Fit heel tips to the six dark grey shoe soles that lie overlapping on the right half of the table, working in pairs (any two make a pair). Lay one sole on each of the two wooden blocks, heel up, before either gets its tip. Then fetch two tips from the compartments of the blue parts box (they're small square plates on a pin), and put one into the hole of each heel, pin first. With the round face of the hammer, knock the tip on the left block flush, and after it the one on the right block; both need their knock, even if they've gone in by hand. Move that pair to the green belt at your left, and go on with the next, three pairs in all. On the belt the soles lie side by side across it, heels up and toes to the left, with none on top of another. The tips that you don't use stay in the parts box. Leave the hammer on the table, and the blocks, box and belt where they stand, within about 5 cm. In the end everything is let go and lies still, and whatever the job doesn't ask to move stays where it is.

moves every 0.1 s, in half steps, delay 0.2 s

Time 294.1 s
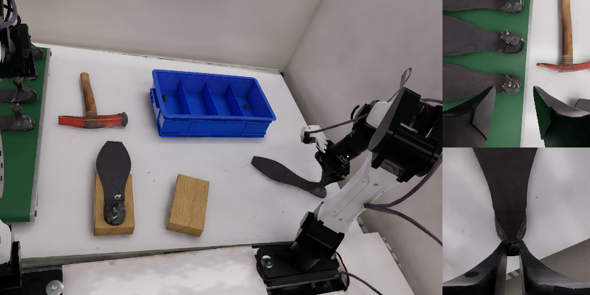C545 R626671402474596510532499595014 L430637400487567573594485531046

R499500496498500500487
R499472496
R499444498
R499398498
R496364499
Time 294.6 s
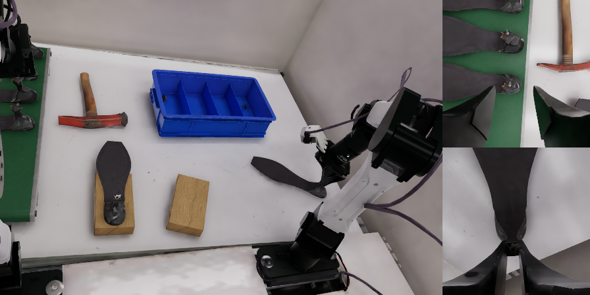C545 R626670401474596508532501595014 L430637400487567573594485531046

R470368480502508499490
R442388460498516500490
R414436441493528502490
R404466440491540504490
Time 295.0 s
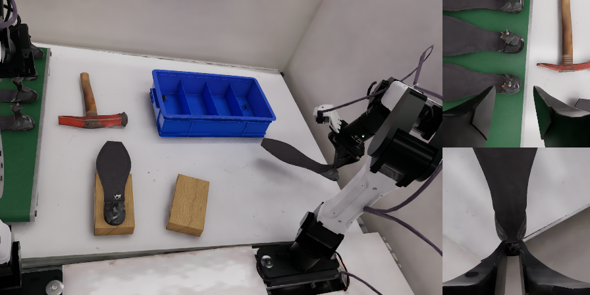C545 R625651403476596513534495594014 L430637400487567573594485531046

R429486455493542502490
R433502454493546502490
R432506458493548502490
R424508460496548501490
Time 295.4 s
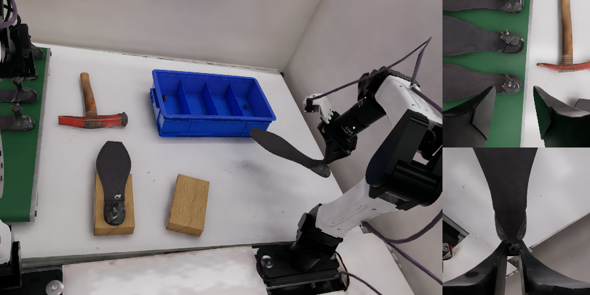C545 R612645396476596514545498589014 L430637400487567573594485531046

R420502467502550500490
R423502470502554499490
R426504475504554499490
R425504477504556499490
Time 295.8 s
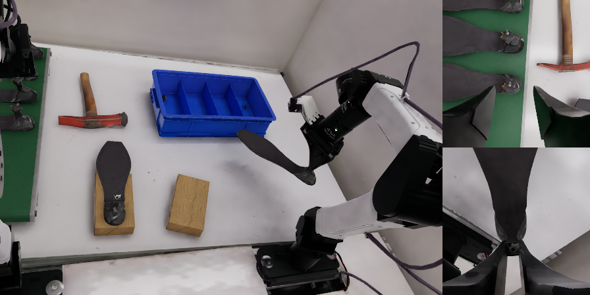C545 R597646387479597514560502580014 L430637400487567573594485531046

R425504479506558500490
R424504481508558500490
R422504482508560500490
R422504484510562501490
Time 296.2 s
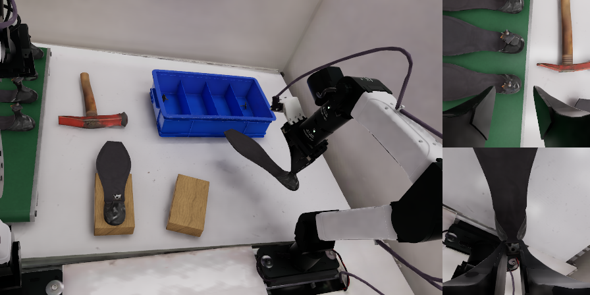C545 R586646381483597515571502570014 L430637400487567573594485531046

R422504488510562502490
R418504489510562502490
R416504491510564502490
R413500494514560503490
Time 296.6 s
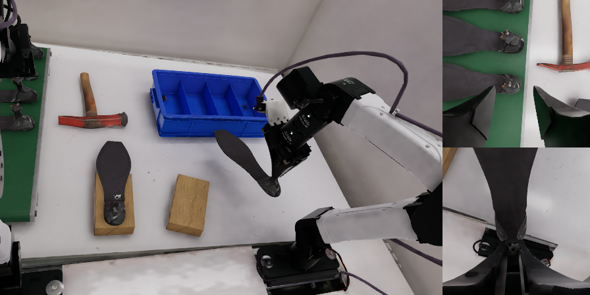C545 R573647374490598517584500554014 L430637400487567573594485531046

R405492498517560506490
R403488500518562509490
R403490498518560509490
R404494494516564508490
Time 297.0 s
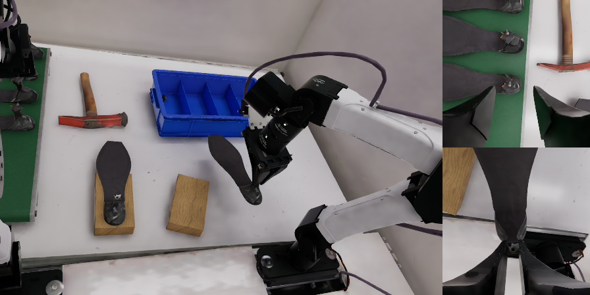C545 R562647369495598518592497538014 L430637400487567573594485531046

R407496491515568508490
R409500491515570508490
R420504492515566506490
R447502499513552505490
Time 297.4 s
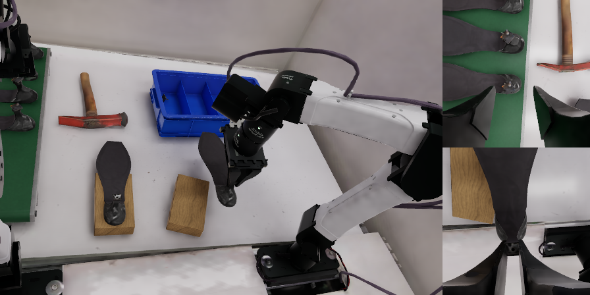C545 R548647365499598521599497514014 L430637400487567573594485531046

R460512504514538503490
R471518509514524503490
R471524507514514503490
R469524509514508503490
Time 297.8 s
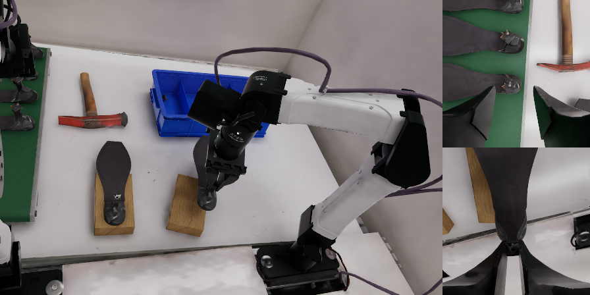C545 R541650362504597522600497495014 L430637400487567573594485531046

R468522510513506505490
R474522512513506505490
R477522511511506505490
R479522511512504503490
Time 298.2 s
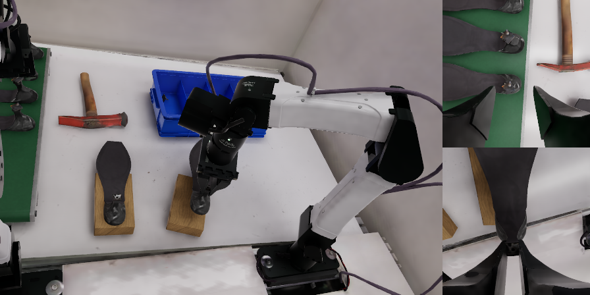C545 R538653361504597522600497493014 L430637400487567573594485531046

R481524510512504503490
R483526508512504501490
R487518509512504503490
R493514513512504501490
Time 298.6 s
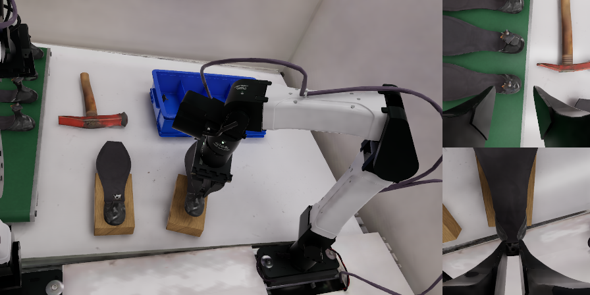C545 R536654361504597522600498493014 L430637400487567573594485531046

R495512513512504501490
R497512514510502501490
R497512514510502501490
R497512514510502501490
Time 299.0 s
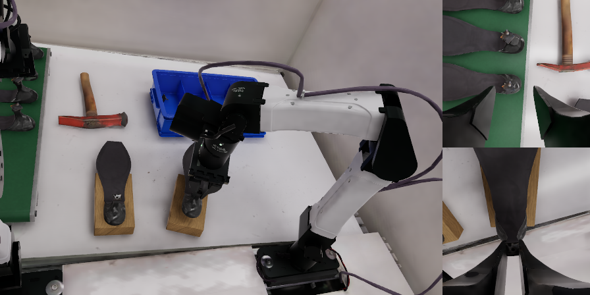C545 R535655361503597523600498492014 L430637400487567573594485531046

R497510512510502501490
R498506510508502500490
R499502506
hold
